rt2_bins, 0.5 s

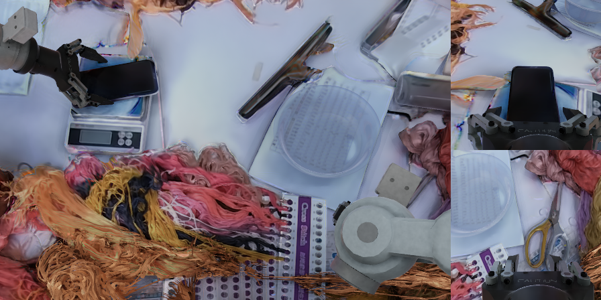R 385 -167 91, 33 -16 -93, -43 -90 0, 49. L 623 334 47, 23 -63 -74, -94 -35 0, 99. Camera 116 27 942, 40 6 -91, 14 -99 0

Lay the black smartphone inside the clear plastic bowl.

0 122 118 120 128 130 100 134 126 134 136 128 128 129 0
